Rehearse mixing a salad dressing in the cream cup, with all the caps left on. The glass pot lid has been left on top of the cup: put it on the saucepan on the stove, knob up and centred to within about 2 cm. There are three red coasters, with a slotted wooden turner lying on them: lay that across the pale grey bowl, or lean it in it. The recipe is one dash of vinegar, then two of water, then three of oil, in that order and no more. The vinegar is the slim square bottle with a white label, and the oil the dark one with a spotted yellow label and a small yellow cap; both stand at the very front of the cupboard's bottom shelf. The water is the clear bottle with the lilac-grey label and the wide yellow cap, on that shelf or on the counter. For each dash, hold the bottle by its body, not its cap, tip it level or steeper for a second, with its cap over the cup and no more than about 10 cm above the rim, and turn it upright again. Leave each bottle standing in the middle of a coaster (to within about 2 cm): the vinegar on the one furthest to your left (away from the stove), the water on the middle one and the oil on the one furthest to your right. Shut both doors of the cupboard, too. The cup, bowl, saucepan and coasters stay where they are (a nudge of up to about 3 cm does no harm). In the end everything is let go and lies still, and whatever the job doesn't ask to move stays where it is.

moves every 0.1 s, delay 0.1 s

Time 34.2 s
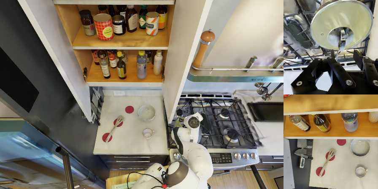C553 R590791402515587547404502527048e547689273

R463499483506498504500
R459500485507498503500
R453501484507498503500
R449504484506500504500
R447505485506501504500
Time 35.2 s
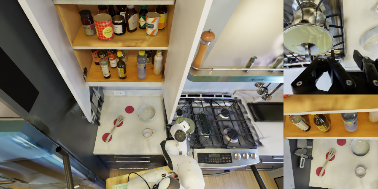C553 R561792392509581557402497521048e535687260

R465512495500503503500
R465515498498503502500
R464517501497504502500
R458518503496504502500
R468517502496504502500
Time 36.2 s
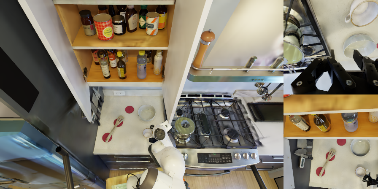C553 R531799394509585552403497522048e522680271

R473518514493506501500
R467518518491507500500e497495536
R474515516492506500500e500497531
R471516518492506501500
R469517519491507501500
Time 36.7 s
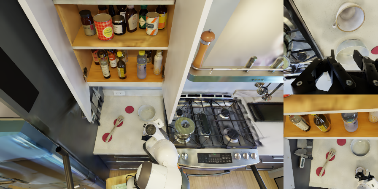C553 R520803397511588546403499524048e520679280

R464519520489508501500
R471517517491507500500
R469518518491506500500
R469519519490507500500
R464520520488508501500
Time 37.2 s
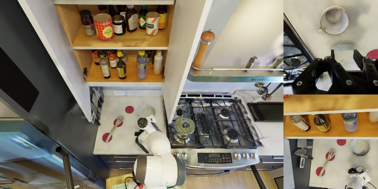C553 R507807402511592537404500528048e516678290

R472517517490506500500
R470518517490505499500
R469519517489505500500
R463521518488505500500
R471517515490504500500
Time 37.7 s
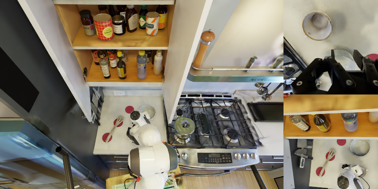C553 R494811407511596526406502534048e510679301

R469518515490504500500
R467519514489504500500
R461520514488505501500
R468517512490504501500
R466518511490504501500
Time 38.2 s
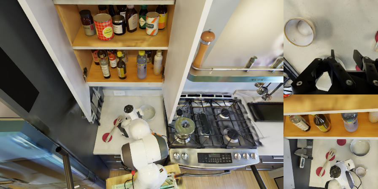C553 R480816411509599514407503537048e500682311

R464519510489504502500
R458519510488505503500
R466516509490504502500
R464517508490504502500
R461518506489504503500
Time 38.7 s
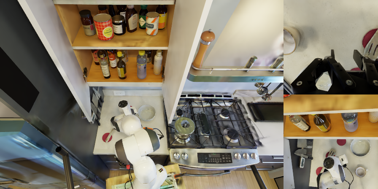C553 R468819414506600505408504539048e492685318

R455519505488504504500
R464517505491504503500
R463518505491504504500
R461519503490504505500
R455519502489504506500
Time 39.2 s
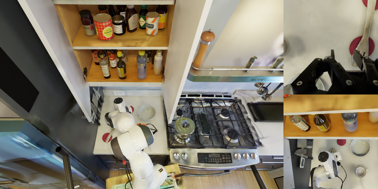C553 R454823414501600496409503542048e486690324

R465516502491503504500
R466516501491503504500
R469516500491503504500
R469515499491504504500
R472515499492503504500
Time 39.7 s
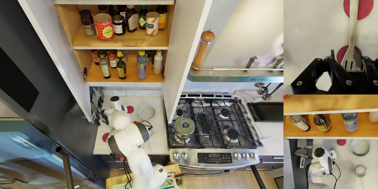C553 R442826414495599488410501543048e482694329

R478514499493503503500
R481513499494503503500
R484512498494503502500
R485511497494502502500
R486511497494502502500
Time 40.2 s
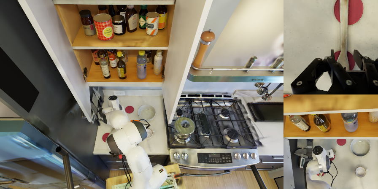C553 R436828414492598484410500544048e480697332

R486511496495502502500
R487512496495503502500
R488511496495502502500
R490510496495502502500
R493509497495502501500
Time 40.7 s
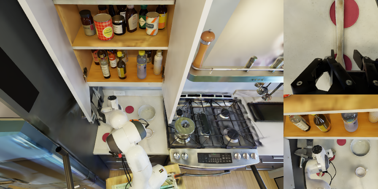C553 R432829414490598483410499544048e479699333

R495508497496502501500
R495508497496502501500
R495508496496502501500
R495508496496502501500
R496507497497501500500
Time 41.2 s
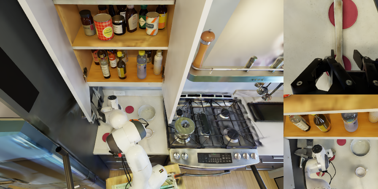C553 R432830413490598481411499545048e478700334

R498505499
R499503500
hold
hold
R501498499
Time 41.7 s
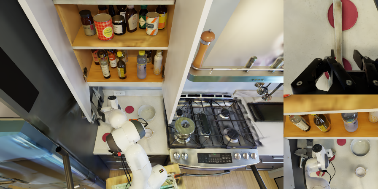C553 R431831413490597479411500546048e477701335

R501498499
R501499499
R501499499
R501499499
R501499499
R501499499
R501512499
R501523499
R501528499
R500533500
R499531502
R498528504
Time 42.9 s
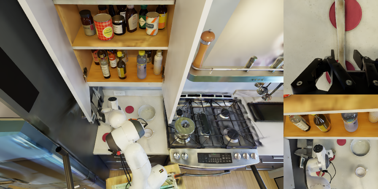C553 R432838412491597477411502546048e476704337

R498523505
R498519505
R497514506502500502500
R497513506503500502500
R497513507503499502500
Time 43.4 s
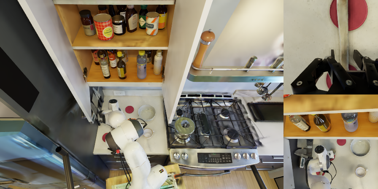C553 R432844411490597477412502547048e475706339

R497514506503499501500
R497515505
R497514506
R497511506
R497508506
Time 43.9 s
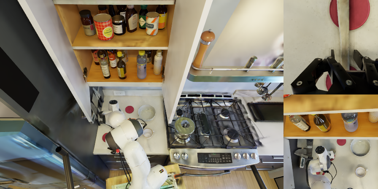C553 R432847411490597477412502547048e474708340

R497506507
R497506507
R497506507
R497506505
R498504503
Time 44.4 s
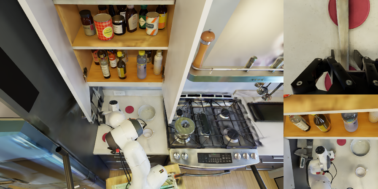C553 R432848412490597479411501546048e474708340

R499502502
hold
hold
hold
R500499499499500500460
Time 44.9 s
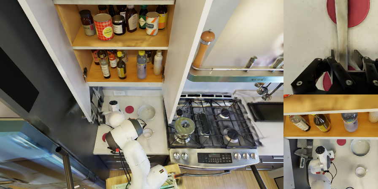C553 R431848413490597480411500546048e474709341

R500499499499500500460
R500500499499500500460
R500500498499500500465
R500500498499500500475
R501500498499500500480
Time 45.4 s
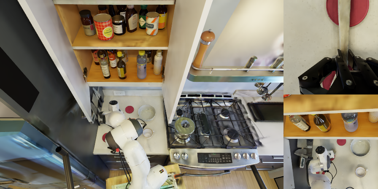C553 R431848413489597480411500546019e474709341

R501500498499500500480
R501500498499500500480
R501500498
R501500498
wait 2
R500489499
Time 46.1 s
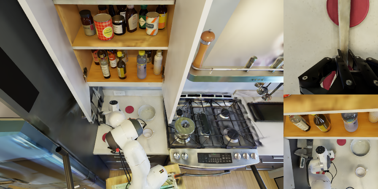C553 R431848413489597479411500546019e474709341

R500478499
R504468502501501500490
R509460505
R522459510501505499490
R534461513501507498490
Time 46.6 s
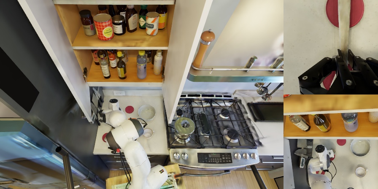C553 R431841414487597478412499547019e476706340

R533471510501506498490
R536475510501507498490
R538476510501508498490
R539476511501508497490
R542473512501509497490
